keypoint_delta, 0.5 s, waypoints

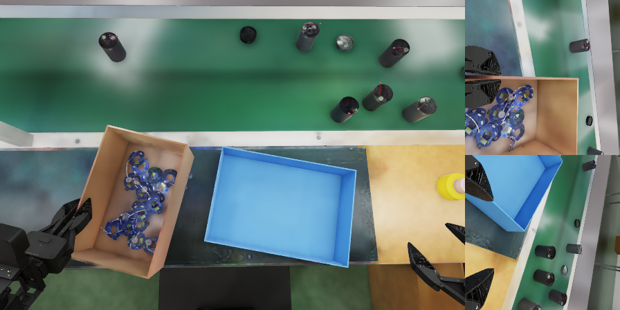R 438 632 -34, -32 59 75, 91 -3 42, 92. L -332 677 30, 18 65 74, 97 0 -24, 4. Camera 865, 2 98 21, 100 -2 0

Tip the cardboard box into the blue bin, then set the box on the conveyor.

L503469518512499496522499498
